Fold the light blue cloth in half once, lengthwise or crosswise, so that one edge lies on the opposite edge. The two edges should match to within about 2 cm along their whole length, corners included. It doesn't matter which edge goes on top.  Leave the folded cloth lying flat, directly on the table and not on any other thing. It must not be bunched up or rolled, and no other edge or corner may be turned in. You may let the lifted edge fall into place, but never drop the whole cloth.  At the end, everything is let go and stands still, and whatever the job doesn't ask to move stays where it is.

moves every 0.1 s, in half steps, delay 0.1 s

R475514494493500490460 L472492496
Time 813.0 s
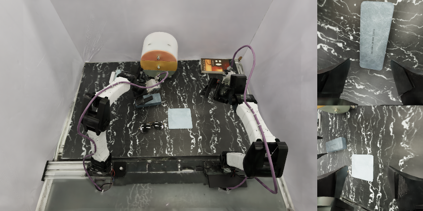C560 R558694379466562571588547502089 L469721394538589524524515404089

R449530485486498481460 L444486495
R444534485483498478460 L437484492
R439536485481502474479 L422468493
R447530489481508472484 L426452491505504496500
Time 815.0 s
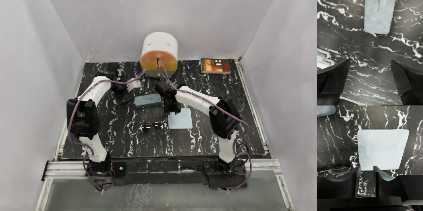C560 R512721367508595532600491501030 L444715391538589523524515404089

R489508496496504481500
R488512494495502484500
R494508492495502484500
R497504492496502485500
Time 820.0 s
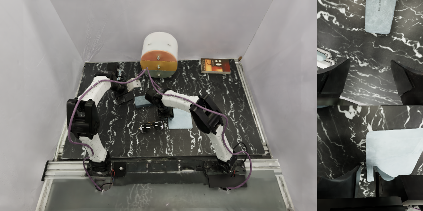C560 R506735365521594526598478500030 L444715391538589523524515404089

R500506500500500500470
R500506500500500500481
R500506500500500500492
R500504500500500500492
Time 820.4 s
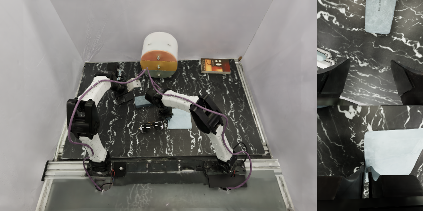C560 R506735365521594526598478500008 L444715391538589523524515404089

R500504500500500500492
R500504500
R500504500
R500504500
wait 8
R503482500499500508492
R506462498496500518492
R512440499496500528492
R512418496496498538492
R517402500498498541492
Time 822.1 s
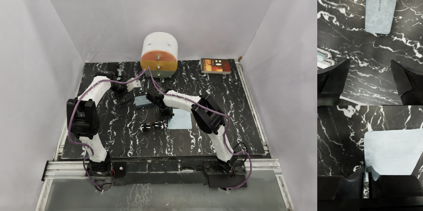C560 R507734365517595525599483499008 L444715391538589523524515404089

R517394500501496544492
R523404498501494544492
R532420493499492543492
R544436492498492541492
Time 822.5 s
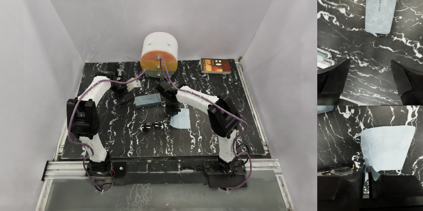C560 R511723366500597526600501497008 L444715391538589523524515404089

R550446493499490543492
R552454496501490544492
R552460496502488546492
R549470499505488546492
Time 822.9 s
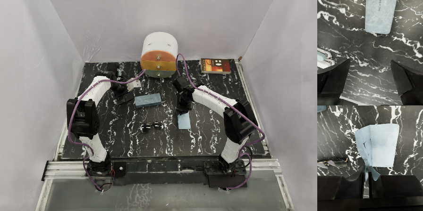C560 R524718365483596523598519493008 L444715391538589523524515404089

R546478498506486545492
R539490499507486547492
R536496501509484546492
R530506503512484546492
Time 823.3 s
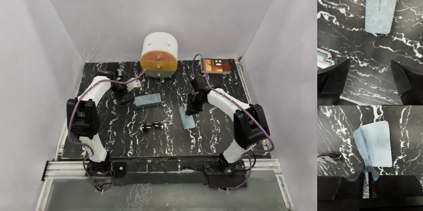C560 R534720365471593522594532491008 L444715391538589523524515404089

R527510502512484546492
R524512505515484546492
R520510507516484545492
R506500508517484537492
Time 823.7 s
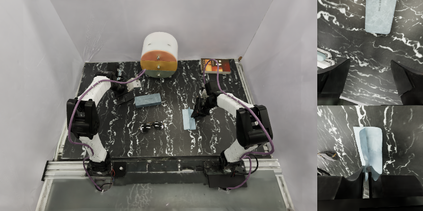C560 R542727364456587522588547490008 L444715392538589523524515404089

R508500507515484534492
R509498506513486530492
R512500503511488532492
R510496500509490526492
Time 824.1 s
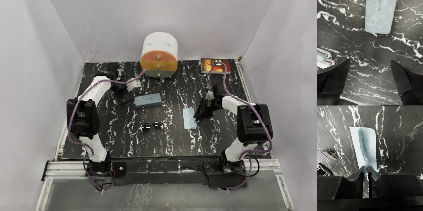C560 R546730366446581524582557493008 L444715392538589523524515404089

R502494499510488523492
R496492498511488522492
R497496500508488521492
R499498496507490520492
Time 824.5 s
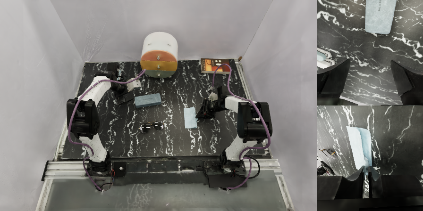C560 R549732366441577525579561494008 L444715392538589523524515404089

R500496497507492520492
R499494498508492521492
R499492498507492520492
R496490498508492517492
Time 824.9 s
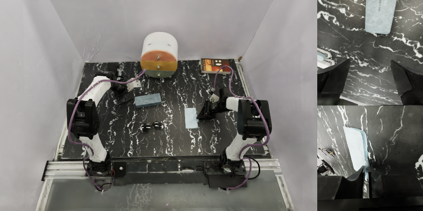C560 R550735366439575524576564494008 L444715392538589523524515404089

R492484499508492514492
R490484497508492511492
R490484497507492512492
R490484497507492512492
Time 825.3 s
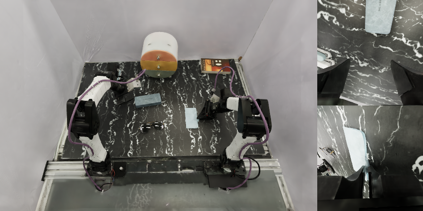C560 R551735366437574524575566495008 L444715392538589523524515404089

R492484496507492512492
R492484496506494511492
R492486496504496509492
R495490496502498506492
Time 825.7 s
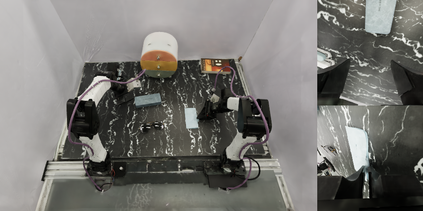C560 R550734366434571524573569498008 L444715392538589523524515404089

R496492498
R500494503
R500494503
R501496502
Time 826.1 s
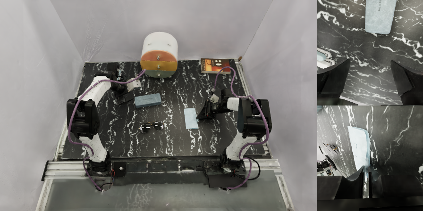C560 R550734365432569524571570499008 L444715392538589523524515404089

R501496502
R501496502
hold
hold
hold
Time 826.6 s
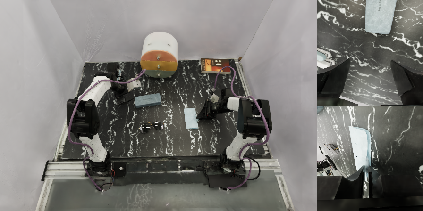C560 R550733365432569524571570499008 L444715392538589523524515404089

hold
R503502500497502500518
R506500501496502498518
R522490499496502495530
R537478500497502490516
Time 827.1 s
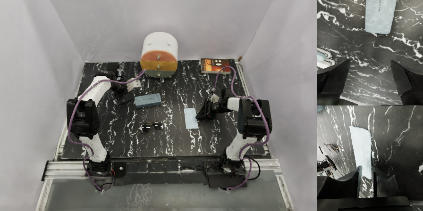C560 R550733365432569524571570499026 L444715392538589523524515404089

R544454502499500476540
R543434508501498462540
R532418509503496450540
R523414500498496444518
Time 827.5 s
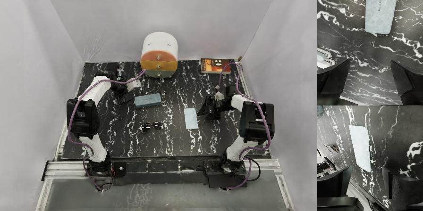C560 R555726366439575527577564497075 L444715392538589523524515404089

R513446490493496458508
R512478486489500471500
R516504485487504482500
R513508490489504488500
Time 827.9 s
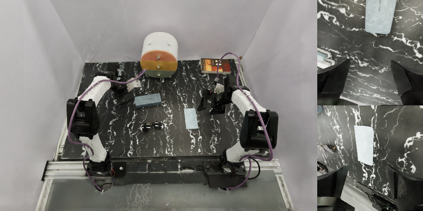C560 R556717366452584527587549501087 L444715392538589523524515404089

R507504500494502492500
R505502504495502494500
R504500505
R500500507
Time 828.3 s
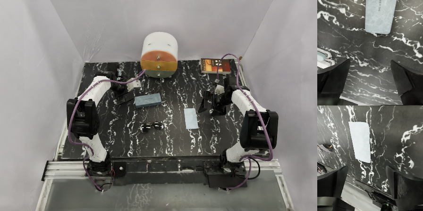C560 R558717365456586525589546498087 L444715392538589523524515404089

R499502506
R498504501
hold
hold
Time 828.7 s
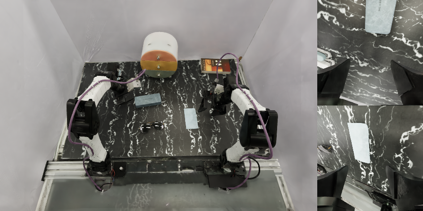C560 R558718366457587524589545497087 L444715392538589523524515404089

hold
hold
hold
hold
